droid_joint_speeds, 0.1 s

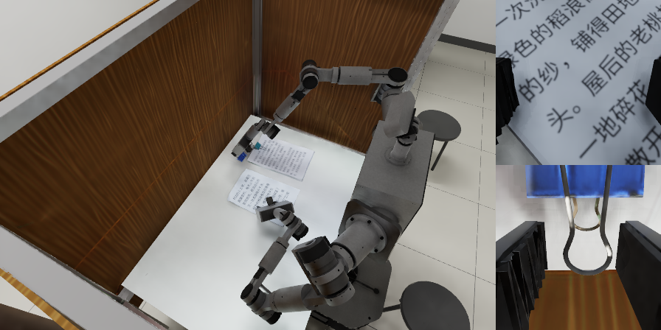R joints 8 90 112 56 107 -18 89, 592 -151 42, 45 -2 -89, 4 100 0, 40. L joints 52 80 -21 -110 -2 73 -57, 313 73 31, 43 -43 -79, -71 -70 0, 72. Camera 93 682 1207, 28 -53 -80, -89 -46 0

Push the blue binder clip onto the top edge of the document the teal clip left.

[0.00, 0.00, 0.00, 0.00, 0.00, 0.00, 0.00, 0.52, 0.00, 0.00, 0.00, 0.00, 0.00, 0.00, 0.00, 0.00]
